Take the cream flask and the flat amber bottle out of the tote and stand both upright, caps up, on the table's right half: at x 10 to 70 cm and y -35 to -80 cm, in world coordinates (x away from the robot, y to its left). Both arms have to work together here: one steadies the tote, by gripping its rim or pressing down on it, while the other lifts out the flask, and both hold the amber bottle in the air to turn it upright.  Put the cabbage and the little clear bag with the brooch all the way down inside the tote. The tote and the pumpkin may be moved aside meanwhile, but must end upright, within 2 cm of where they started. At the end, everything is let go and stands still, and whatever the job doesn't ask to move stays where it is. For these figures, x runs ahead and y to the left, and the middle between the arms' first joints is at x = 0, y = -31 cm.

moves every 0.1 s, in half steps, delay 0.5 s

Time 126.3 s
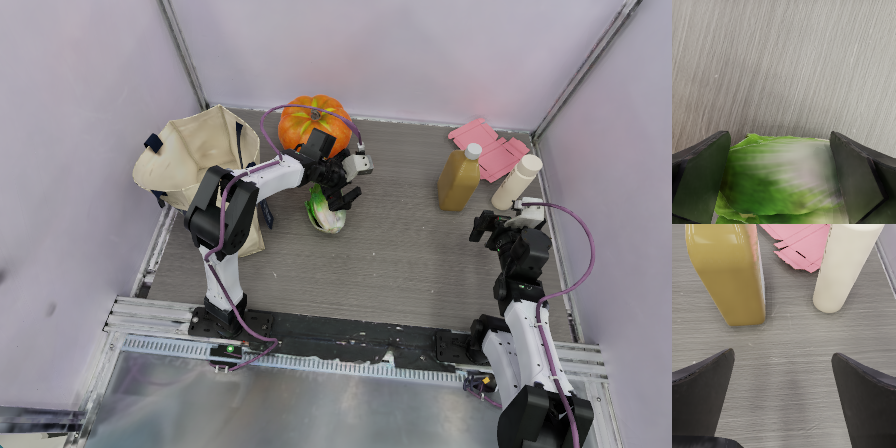C561 R605693361515525596599499485087 L511710390568570520522506403087

L488478518496440520500
L483484518495438522500
L480492516494438524500
L477506512491438525500
L472514509490438526500
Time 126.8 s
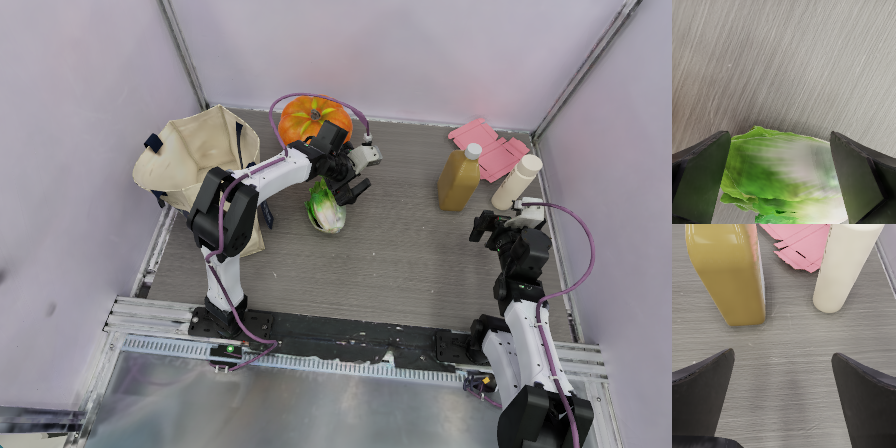C561 R605693361515525596599499485087 L513704392557576530538507408087

L469514506491436525500
L468510508494436524500
L468508505495436525500
L466510504495438525500
L464510503497438526500
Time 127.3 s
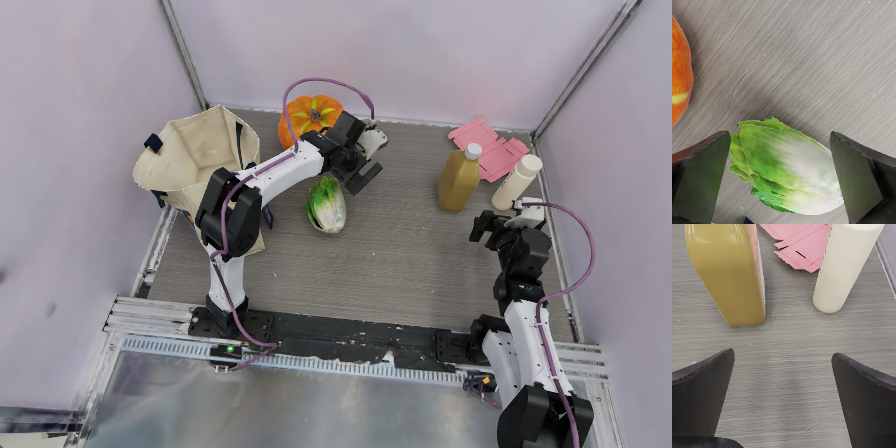C561 R605693361515525596599499485087 L513697396538580546564513424087

L457514499497436526500
L454514497499436527500
L450514495499438527500
L451512493501442528500
L455512491500452525500
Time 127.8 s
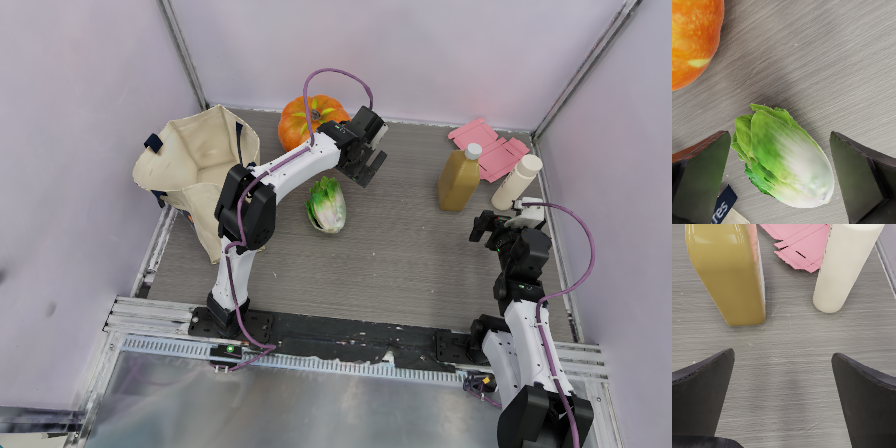C561 R605693361515525596599499485087 L511695399513583554584519449087

L454512488501458523500
L453512485501460523500
L454510488501460523500
L464510491502468522500
L467512489499478518500
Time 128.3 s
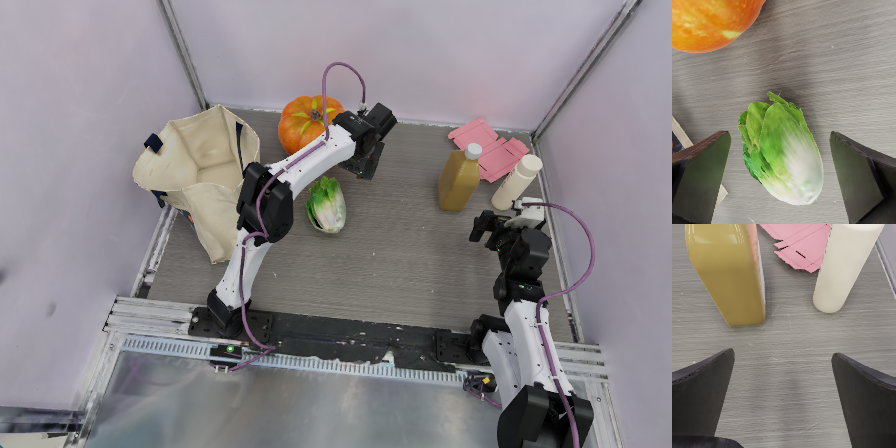C561 R605693361515525596599499485087 L508695401488583554594527478087

L469512485497486517500
L476508489498492515500
L480508491498494515500
L481508494499494513500
L485508494500496512500
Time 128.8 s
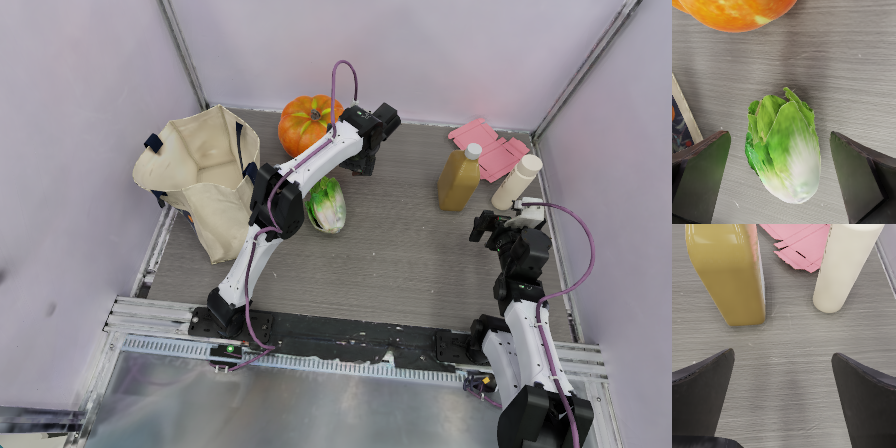C561 R605693361515525596599499485087 L504695401473581552595533498087

L491508495500498509500
L497504498
L499506497
L500504500
hold
